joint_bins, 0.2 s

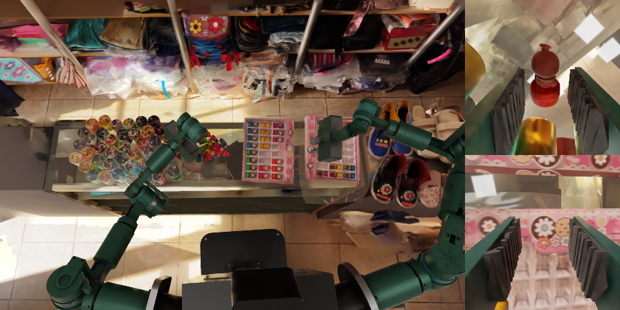R joints -19 43 11 -92 75 72 -23, 463 -290 101, 15 20 -97, 98 -13 13, 34. L joints 27 95 -49 -43 -30 109 5, 490 243 24, -8 20 -98, -78 -62 -7, 31. Camera 78 45 1272, 30 -1 -95, -6 -100 -1

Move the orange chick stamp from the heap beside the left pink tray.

128 128 128 128 128 128 128 111 129 128 128 128 128 128 128 98
